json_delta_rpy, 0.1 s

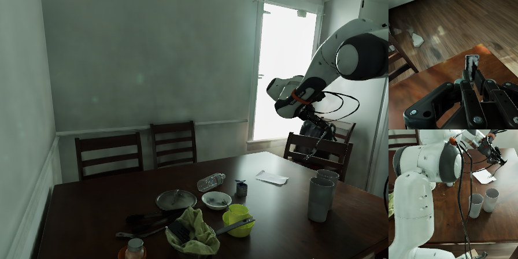R 342 -619 362, -62 -56 -55, -60 79 -13, 16. Camera 202 573 563, 59 -78 -21, -79 -61 3

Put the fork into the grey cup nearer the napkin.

{"arm": {"position": {"x": -4.3, "y": 2.5, "z": -0.5}, "rotation": {"roll": -0.3, "pitch": 1.8, "yaw": 1.1}, "grip": 0.00}}
